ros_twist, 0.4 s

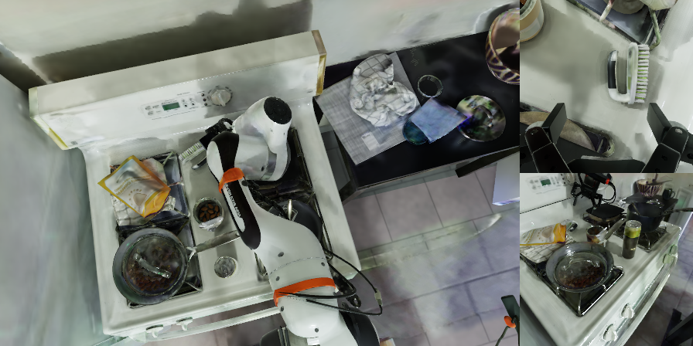R 804 81 91, 14 44 -88, 87 37 33, 88. Camera 458 55 1062, 26 -7 -96, -28 -96 0

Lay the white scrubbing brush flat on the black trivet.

twist: {linear: {x: 0.012, y: 0.032, z: -0.011}, angular: {x: -0.29, y: -0.07, z: -0.04}}
gripper: {position: 0.088}
